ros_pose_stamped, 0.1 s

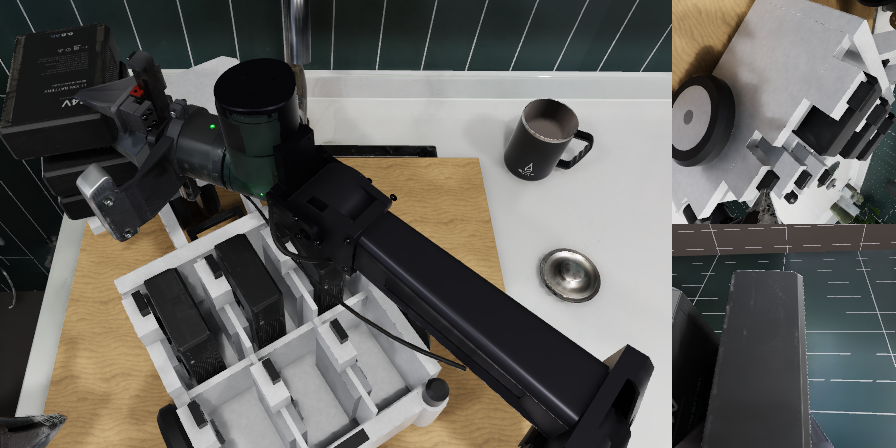R 367 165 350, 39 91 -9, 8 6 99, 37. L 116 194 242, 54 -45 -71, 74 -15 66, 0. Camera 7 -26 753, 51 -5 -86, -3 -100 4
right_pose: {position: {x: 0.3671, y: 0.1650, z: 0.3496}, orientation: {x: 0.168, y: 0.719, z: 0.664, w: 0.120}}
right_gripper: {position: 0.0373}
left_pose: {position: {x: 0.1165, y: 0.1936, z: 0.2423}, orientation: {x: 0.751, y: 0.540, z: 0.096, w: 0.369}}
left_gripper: {position: 0.0000}

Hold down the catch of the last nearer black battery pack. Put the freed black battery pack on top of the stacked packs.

right_pose: {position: {x: 0.3682, y: 0.1647, z: 0.3479}, orientation: {x: 0.169, y: 0.719, z: 0.663, w: 0.120}}
right_gripper: {position: 0.0000}
left_pose: {position: {x: 0.1163, y: 0.1936, z: 0.2425}, orientation: {x: 0.751, y: 0.540, z: 0.096, w: 0.369}}
